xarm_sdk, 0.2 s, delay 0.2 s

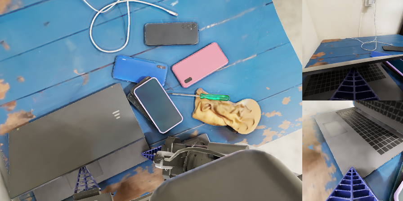R 189 37 20, 41 77 -48, 89 -46 4, 0. L 218 191 153, 98 -15 -11, -15 -99 0, 0. Camera 180 19 997, 15 -6 -99, -38 -93 0
right.set_servo_cartesian([188.6, 36.9, 20.0, 175.7, -61.0, 66.6])
right.set_gripper_position(0)
left.set_servo_cartesian([217.6, 191.1, 152.9, 178.1, -83.7, -6.6])
left.set_gripper_position(0)

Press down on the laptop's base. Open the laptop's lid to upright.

right.set_servo_cartesian([186.5, 35.6, 16.1, 176.4, -60.4, 66.1])
left.set_servo_cartesian([255.1, 192.9, 191.0, 181.2, -85.4, -9.2])
